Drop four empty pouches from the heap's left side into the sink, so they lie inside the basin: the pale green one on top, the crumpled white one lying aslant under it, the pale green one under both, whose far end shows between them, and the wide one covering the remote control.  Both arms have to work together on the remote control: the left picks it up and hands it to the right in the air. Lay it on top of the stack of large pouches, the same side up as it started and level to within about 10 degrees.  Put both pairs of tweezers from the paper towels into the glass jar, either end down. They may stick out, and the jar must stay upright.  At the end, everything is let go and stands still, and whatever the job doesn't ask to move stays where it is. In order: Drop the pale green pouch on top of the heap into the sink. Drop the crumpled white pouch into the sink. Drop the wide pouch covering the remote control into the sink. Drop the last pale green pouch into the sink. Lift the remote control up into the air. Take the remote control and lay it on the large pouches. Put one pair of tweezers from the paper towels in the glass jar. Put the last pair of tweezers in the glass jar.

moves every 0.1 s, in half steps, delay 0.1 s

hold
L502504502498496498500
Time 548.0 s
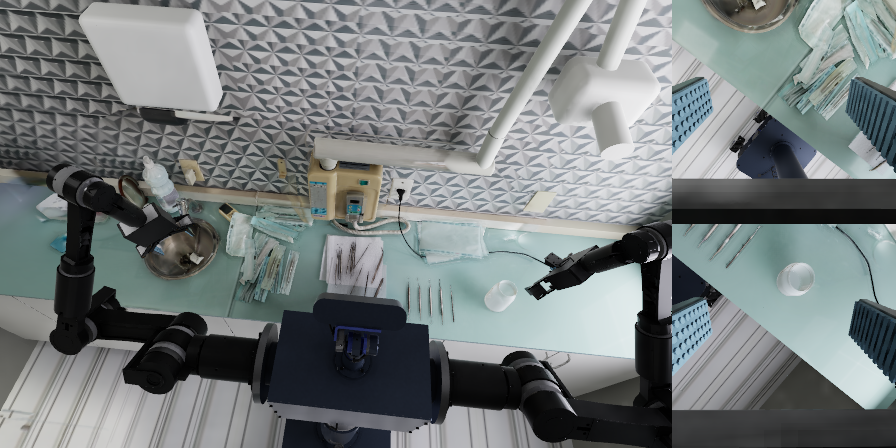C556 R638728359503596527581482556086 L391726386503596529581481555086

L503506508498490496500
L503506514498488496500
L506508517496484496500
L506510521495478494500
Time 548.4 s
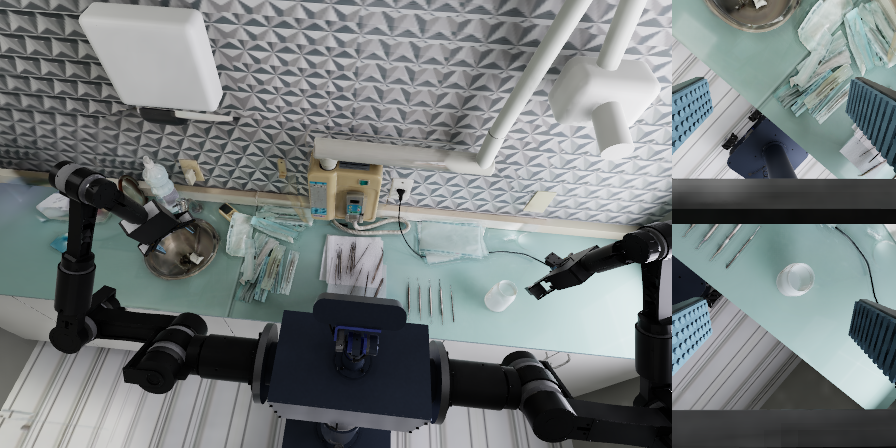C556 R638728359503596527581482556086 L392727388503596528575479562086

L507512525495476492500
L509514529495472492500
L509518533495468492500
L510522537493466493500
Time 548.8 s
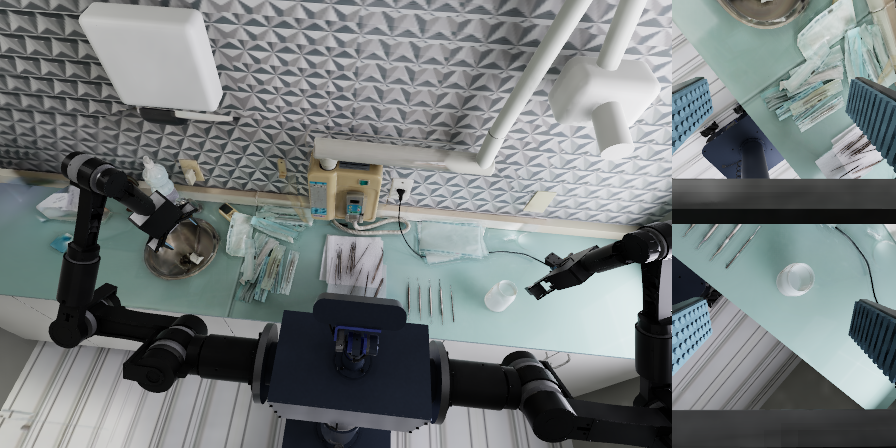C556 R638728359503596527581482556086 L393729395503596526559477578086

L512524541493464491500
L515528543493462491500
L515532543493460491500
L515538545493458491500
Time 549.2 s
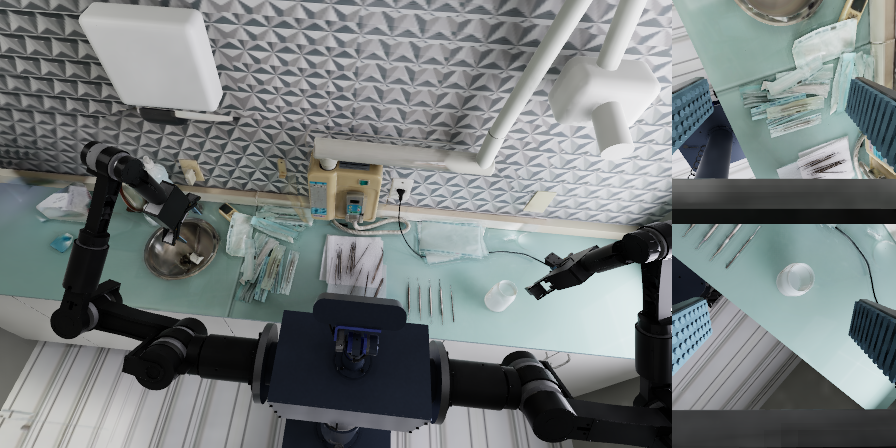C556 R638728359503596527581482556086 L396734404503597523531478592086

L517542546493456491500
L519546546491454493500
L519550546491452493500
L521556546493452493500
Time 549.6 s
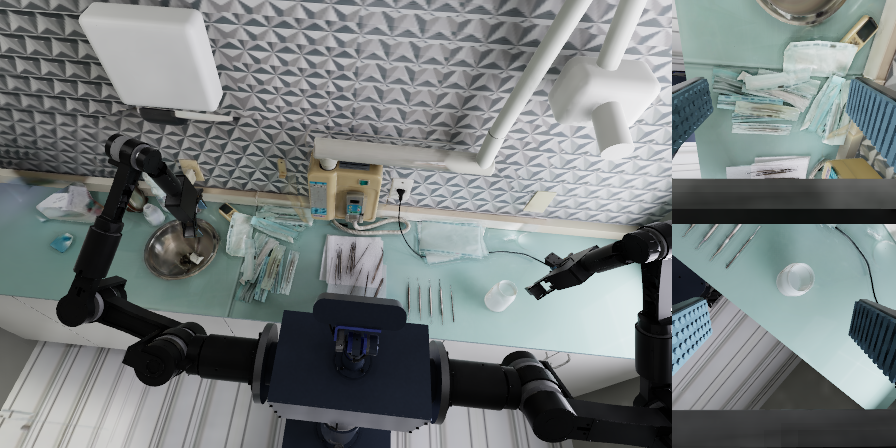C556 R638728359503596527581482556086 L399743415502598519494481598086

L523560544493452493500
L522564542491452493500
L524570540491452493500
L524572538493452495500
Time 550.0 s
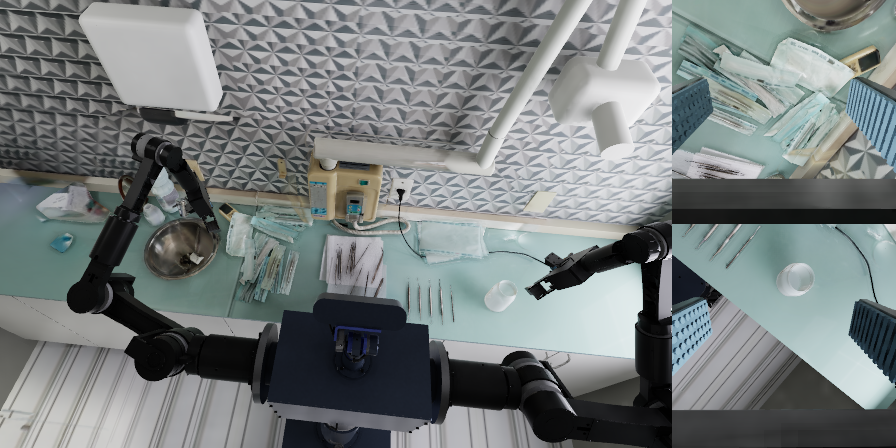C556 R638728359503596527581482556086 L404755425502599514456488589086

L526574536493452495500
L525578532491452495500
L525580526492452497500
L526580521494454497500
